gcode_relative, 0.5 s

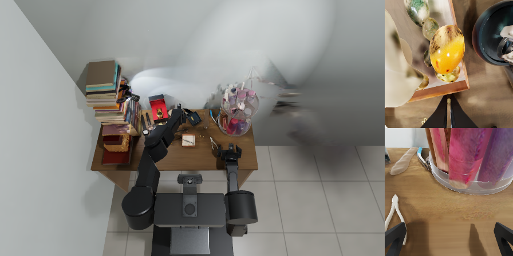R 436 -234 52, 92 -1 -39, -1 -100 2, 100. L 635 90 13, 15 0 -99, -2 -100 0, 3. Camera -125 -21 1335, 48 1 -88, 0 -100 -1

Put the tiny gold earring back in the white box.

T1 G91 G1 X0.0 Y0.0 Z0.0 A0.0 B0.0 C0.0 S99.4
T2 G91 G1 X-24.9 Y-14.2 Z36.6 A-0.5 B-1.8 C-4.4 S0.1
